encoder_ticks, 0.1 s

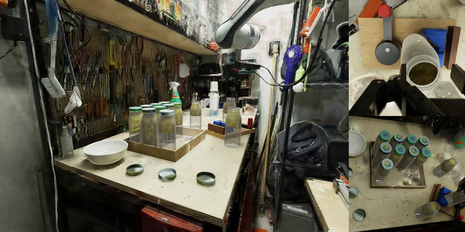R joints -15 11 -25 -108 7 119 -15, 471 -380 173, 0 1 -100, 49 87 1, 64. Camera 311 492 262, 46 -87 -19, -88 -47 -1
1873,2172,1758,822,2122,3400,1880,64

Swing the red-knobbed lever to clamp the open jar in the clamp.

1870,2138,1750,848,2103,3348,1884,64
